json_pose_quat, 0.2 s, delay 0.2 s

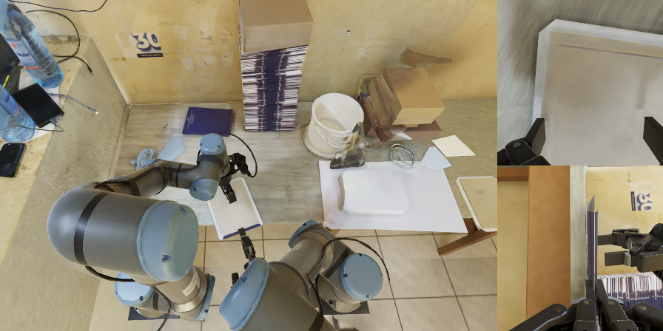R 196 22 5, 94 34 0, 0 0 100, 3. L 345 79 26, -5 -9 -99, -88 -46 9, 87. Camera -132 14 1024, 51 -2 -86, -2 -100 1
{"right": {"position": [0.196, 0.022, 0.005], "rotation": [0.406, 0.405, 0.580, 0.579], "gripper": 0.003}, "left": {"position": [0.345, 0.079, 0.026], "rotation": [0.051, 0.855, -0.516, 0.000], "gripper": 0.087}}

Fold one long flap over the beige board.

{"right": {"position": [0.197, 0.019, 0.018], "rotation": [0.414, 0.410, 0.574, 0.575], "gripper": 0.000}, "left": {"position": [0.329, 0.078, 0.042], "rotation": [0.107, 0.893, -0.438, 0.008]}}
